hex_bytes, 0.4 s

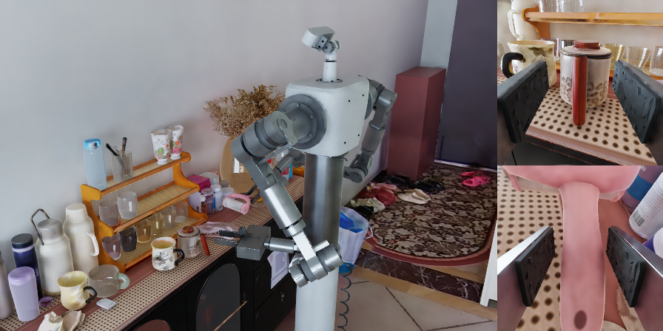R 6 882 1972, -68 55 -49, -67 -20 71, 39. L -105 849 1549, -96 1 27, 27 -4 96, 48. Camera 944, 0 34 94, 100 0 0

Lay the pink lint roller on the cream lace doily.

54281D3B7602771966DF28008008008008008007A7
